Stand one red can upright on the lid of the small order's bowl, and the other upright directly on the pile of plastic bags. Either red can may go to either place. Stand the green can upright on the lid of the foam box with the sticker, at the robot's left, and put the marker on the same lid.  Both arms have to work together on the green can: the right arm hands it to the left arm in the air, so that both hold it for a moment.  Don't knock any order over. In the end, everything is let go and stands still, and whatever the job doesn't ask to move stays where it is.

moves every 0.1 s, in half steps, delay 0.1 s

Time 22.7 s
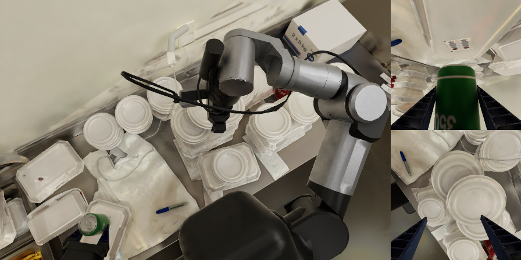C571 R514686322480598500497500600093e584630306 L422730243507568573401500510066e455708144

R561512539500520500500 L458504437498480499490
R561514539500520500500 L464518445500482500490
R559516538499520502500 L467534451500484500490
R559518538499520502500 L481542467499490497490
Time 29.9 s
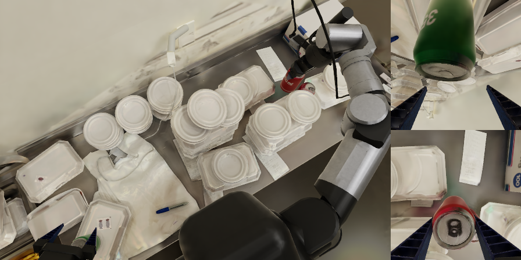C571 R598725382486596523585500553066e602650305 L413718242507575566401500511102e437696144

R498480504 L503496504
R500484504
R501490503
R499494502
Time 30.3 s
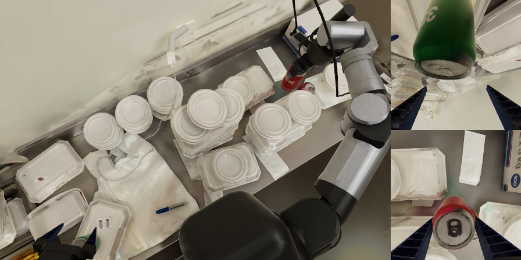C571 R598723382486596523585500553066e602649305 L413718243508575566401500511102e436696144

R499494502
R498496504
R500496504
R498496504
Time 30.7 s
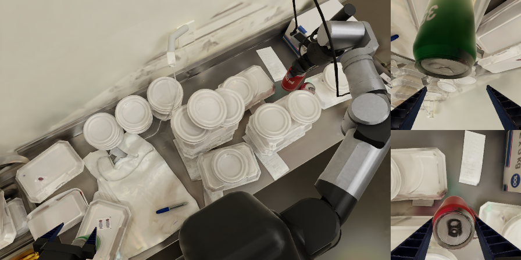C571 R598723382486596523585500553066e602649305 L413718243508575566401500512102e436696144

hold
hold
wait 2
R491472504502506501490 L502492514498506499500
R481444506505512503490 L504482527497510501500
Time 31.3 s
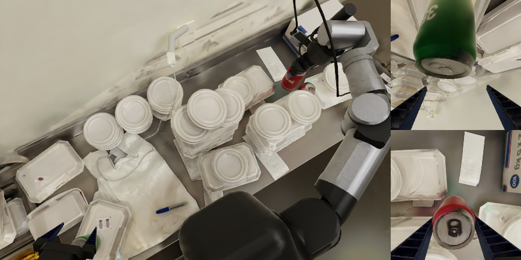C571 R597722383486596524586500552066e603648304 L413718243508575565401500513102e435695145

R479442505506508505490 L502482526497508501500
R471452491505510503490 L507484533498512499492
R458454480505518503490 L512484542498518499492
R465470484504508502490 L507490529500512500494
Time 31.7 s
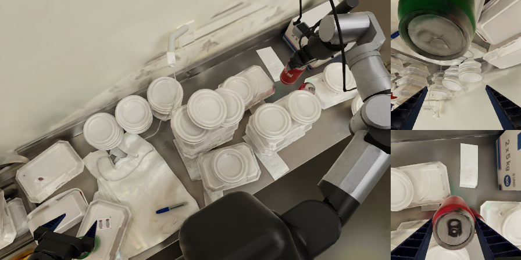C571 R592711383486595529591500542066e606643301 L415714250514576563402500521098e427692150

R472476476500506500490 L512496529500512500494
R470466466500512500490 L523498539500518500495
R461458459500510500490 L533496544503522499492
R460458456500510500490 L538500540503522499494
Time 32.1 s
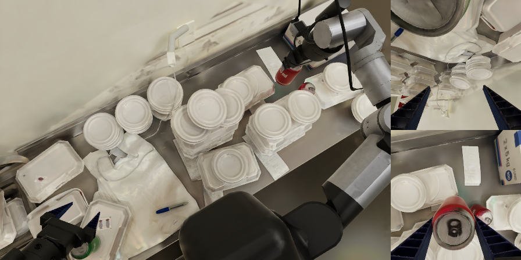C571 R586704377488594531594500534066e610639297 L419713257521576561405500533089e420689156

R463462454498510499490 L542500536503522499492
R466462453498510499490 L544498532504522497495
R465464450498510499490 L545498530504522497492
R465466450498510499490 L546498529503520499494
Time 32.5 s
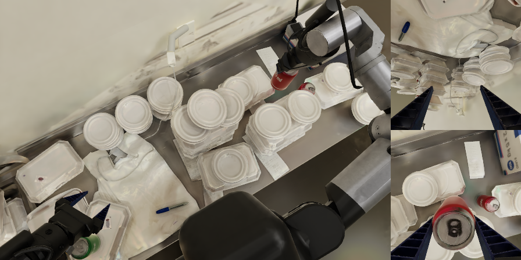C571 R579696368491595531597500525066e613636293 L428712264532575558412501547080e416688163

R466470448498512499490 L550498526502520501492
R467472447499512497490 L551500524502522501495
R469478443499512497490 L552500521500522500492
R467484442498512499490 L551502520498520499494
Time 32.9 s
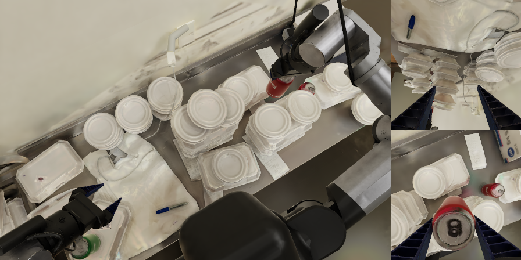C571 R572690357495595530599500515066e614634291 L438712269540574554420500560071e413688171

R471490439498512499490 L552504518497522501492
R470492437498512499490 L553506514498522504495
R470498437498512499490 L554510513495522504492
R472500438497512501490 L554514508495522506494
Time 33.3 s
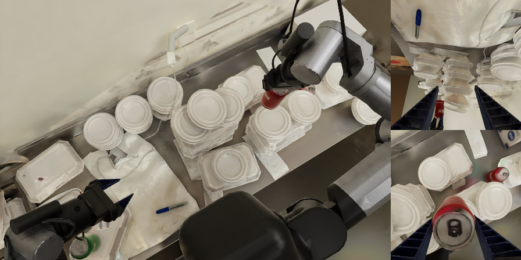C571 R565688345498596529600500505066e615633290 L449713272547576545430500572061e411688180

R473504436496514500490 L553518507494520508492
R473504439496514498490 L553520503492520511495
R469504439496514498490 L551526497491520513495
R469504439498514499490 L548530494490520515500
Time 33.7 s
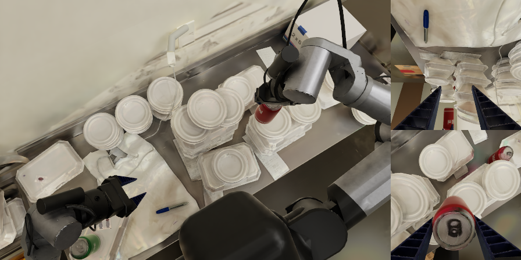C571 R559689332501596527600501493066e614632290 L459717273547581534441500581053e410687190

R465508441498514499490 L544534489489520517500
R464510443499514497490 L541536487490518519500
R463516446499512497490 L538538484489516521500
R462520448501512498490 L537540481489516521500
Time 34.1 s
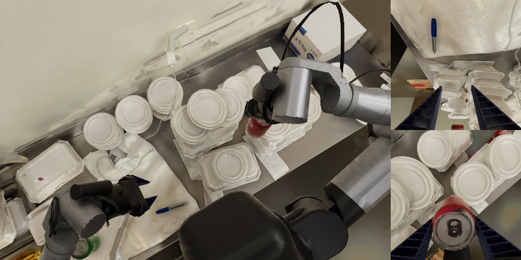C571 R552691320505597526598500480066e610631293 L467724270539589522451500587051e411687201

R461526450500512500490 L533542481489514521500e504484548
R460528452500510500490 L529544479489514521500e504478548
R462534455501510498490 L525544479491514522500
R464540456499510497490 L525546477491512522500
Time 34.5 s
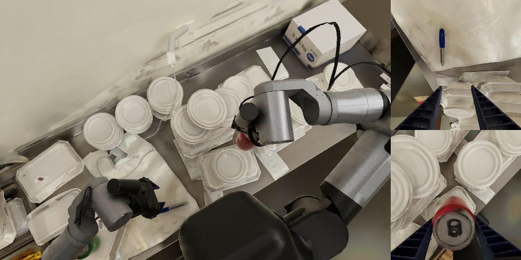C571 R544696310507596526595501470066e603630298 L473733266526596511460500592051e412685211

R467546460499508497490 L525548477491512522500
R468550465501508498490 L523548478492512523500e517484550
R486532479 L514528487496506512500e502468530
R494532486499502497490 L507524490497506510500
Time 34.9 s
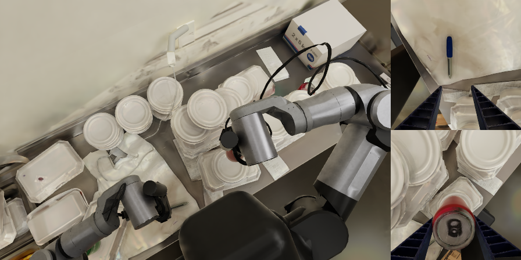C571 R536704303509596526593501464066e594631303 L478742262512599504466500594051e417685220

R491538486 L506530489496504512500
R491542482499502497490 L512532486496504512500
R498524490 L505518494496502507500e505480521
R501522494 L505514496e498472517
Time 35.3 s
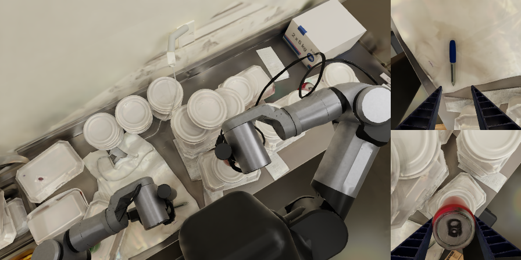C571 R534710301509596526592501462066e589633306 L479747260505600502469500595051e418684224

R501524498 L497516501500502504500
R502524496 L502520496
R502520496 L504516497498500504500
R502518496499502497490 L502514496e503488511
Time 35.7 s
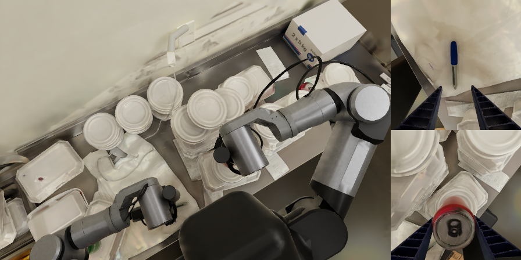C571 R534714300510596526592501462066e588634307 L479750259502600501470500595051e419681226

R504518497 L501512498499500502500e501484512
R502518496 L500512500500502504500
R502516496 L503512499
R504510497 L503506499
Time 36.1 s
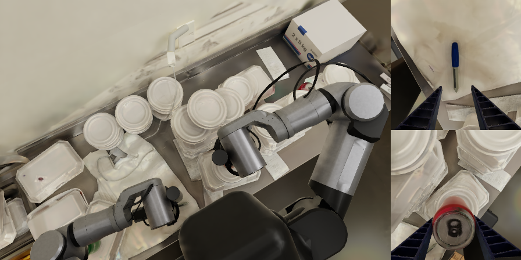C571 R533717300510596526592501461066e587635308 L480753259500600500470500595051e419680228

R503504499
R503502499
R503502499
R503502499
R503502499
R503502499
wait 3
R500500500500500500527
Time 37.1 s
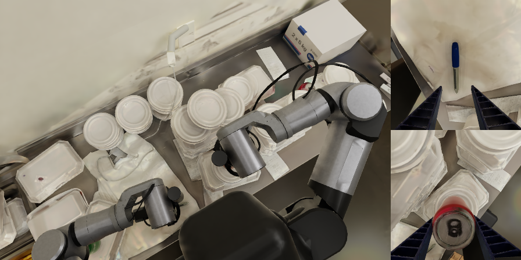C571 R534718300511596526592500461066e586636308 L480753259500600500470500596051e420680228

R500500500500500500527
R500500500500500500519
hold
hold
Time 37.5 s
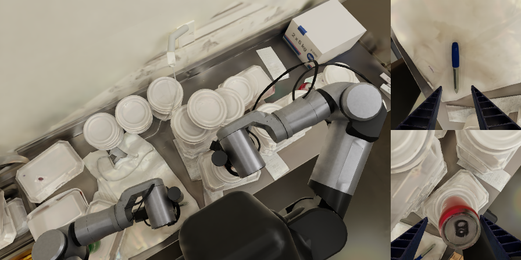C571 R534718300511596526592500461091e586636308 L480753259500600500470500596051e420681228

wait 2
R501470498 L500518500500500500493
R499440497 L498534499500500500493
R495436502 L498534495498500499495
R509456523 L500532496
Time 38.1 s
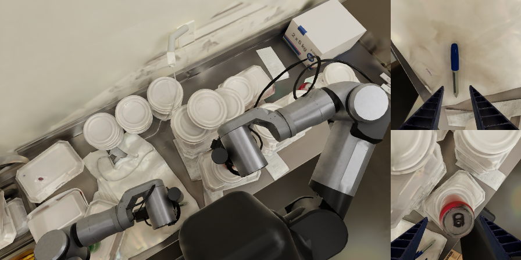C571 R534711299512596525592499461091e588633306 L480757259500600501470499596045e420683227

R526468541 L501532498
R539492545500500500500 L501528498
R547512543 L500522500
R556512536 L500520500
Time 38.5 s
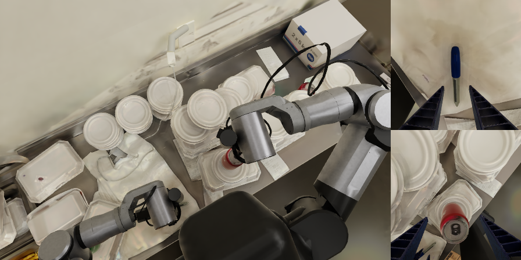C571 R539706307511596526593500463091e596632302 L480763259501600500470500595044e420685226

R560502532 L499518497
R560496532 L499510497500500500484
R560496532 L500504500500500500484
R558496535 L500500500500500500470
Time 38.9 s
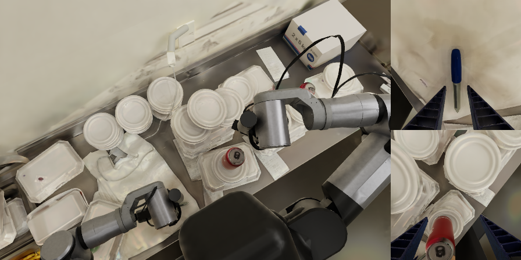C571 R551707314511596526593499463091e608633296 L480766259501600500470500595033e421687226

R558498540 L500500500500500500478
R556502543 L500500500500500500489
R554506544 L500500500500500500495
R551508545 L500500500500500500495
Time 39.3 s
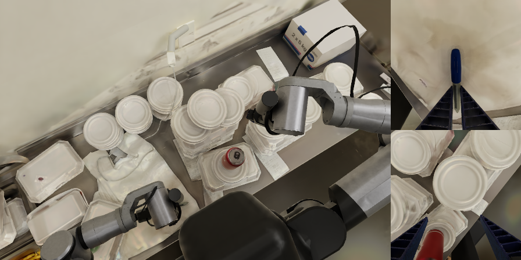C571 R563706322511596526593500463091e617633288 L480766259501600500470500595013e421687226

R550508547 L500500500500500500495
R549508548 L500474500
R548510550 L500448500
R546510547 L499428506
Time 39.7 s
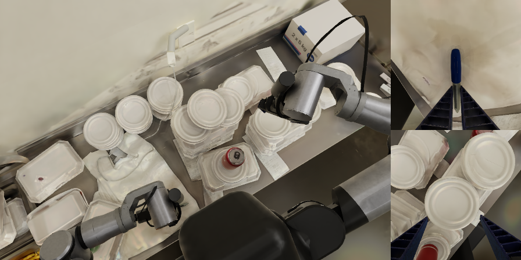C571 R573708332511596526593500463091e620634284 L480763258501600499470501595013e420685226

R544508541500504500500 L498426504
R533504531 L497440505
R533504531 L500440504
R538504536 L499432502
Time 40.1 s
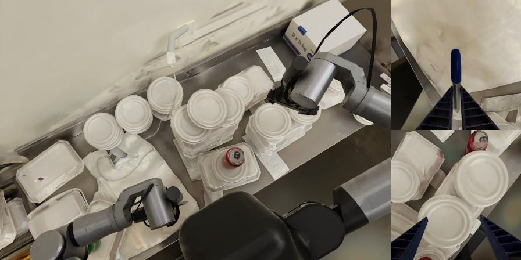C571 R580709340511596526593499462091e621634283 L480750258501600499470501595013e419679228

R535504532 L499440506
R539504534 L497470505e495458509
R546504542499502502500 L499492502e496466507
R553504546
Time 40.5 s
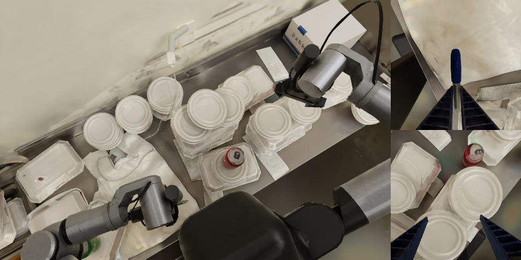C571 R588710347511596526593500462091e621635283 L480741259501600500470500595013e418672230

R552504548
R553508546500504500500
R553510546
R551514545 Le500480504
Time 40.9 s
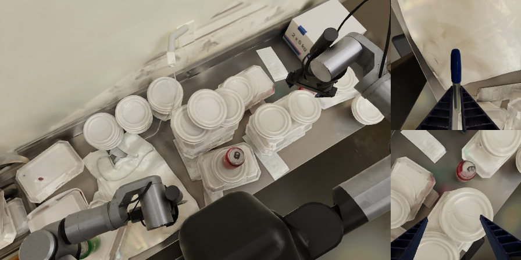C571 R598710357511596525592500461091e620636285 L480741258501600500470500595013e418670230

R549518544500504500500 Le500480504
R547528543500506500500
R546534542500506500500
R543542538500506500500
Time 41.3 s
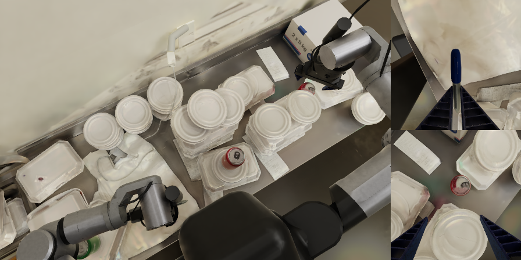C571 R608715366511596525591500459091e617638290 L480741258500600500470500595013e418668231

R540546537500506500500
R526530520
R518528516
R517532520500502500500
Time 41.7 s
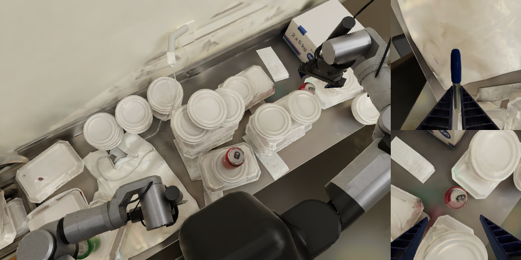C571 R614722372512596525590500457091e613641295 L480741259501600500470500595013e418668231

R518536516
R513520509 Le501488503
R509520505 Le501488503
R504522505500502500500
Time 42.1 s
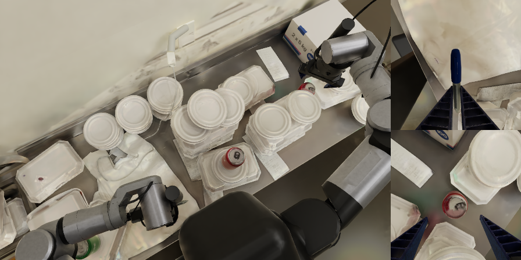C571 R616727375512596525590500456091e611644298 L480741258501600500470500595013e418667231

R505522503
R504516505
R505516503
R504516502e502516501
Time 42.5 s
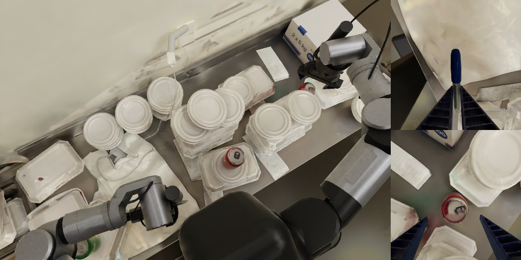C571 R617731376513596524589500455091e610646299 L480741258501600500470500595013e418667231

R504516502e501516503
R501514503
R501508503
R499502502
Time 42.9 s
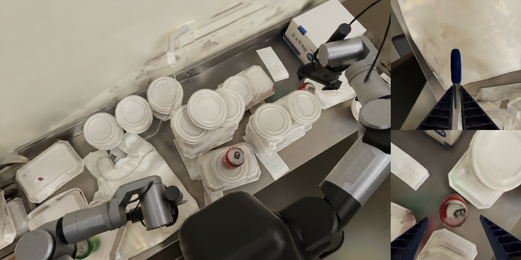C571 R618734376513596524589499455091e610649300 L480741259501600500470500595013e418667231

hold
hold
R499522502
R501542503
R504550497
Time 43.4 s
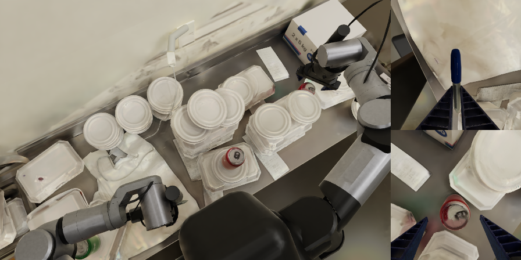C571 R617737377512596525589500455091e609650300 L480741258501600500470500595013e418667231

R504546497
R502538496
R504530497
R503524499
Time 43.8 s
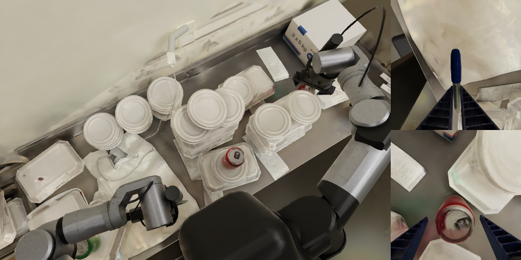C571 R617745376512596525589500455091e608654302 L480741258501600500470500595013e418667231

R503524499
R501516498500502500463
R503506499500502500463
R500502500500500500475
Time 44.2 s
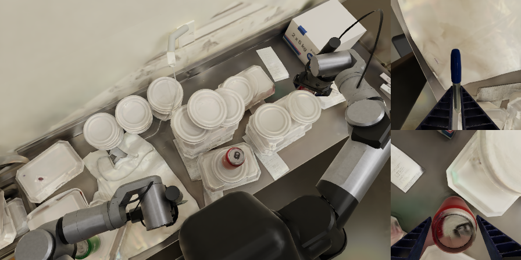C571 R618749376513596524589500455072e608656302 L480741258501600500470500595013e418667231

R500500500500500500489
R500500500500500500489
R500500500500500500489
R500474500
R500448500
R502420505
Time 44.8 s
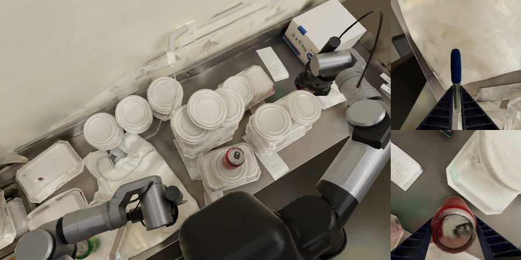C571 R617746376513596523589499455066e608654302 L480741258501600500470500595013e418667231

R500408504
R497404505
R496404507
R496440507
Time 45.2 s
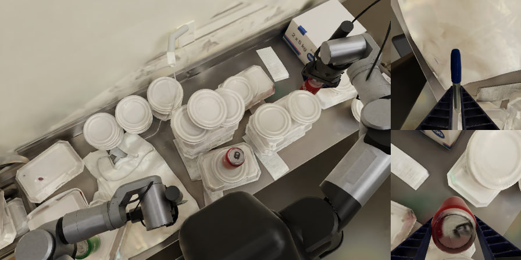C571 R618729375513596523589499455066e610647299 L480741258501600500470500595013e418667231

R499476506
R504496502
R504496502
R502496501
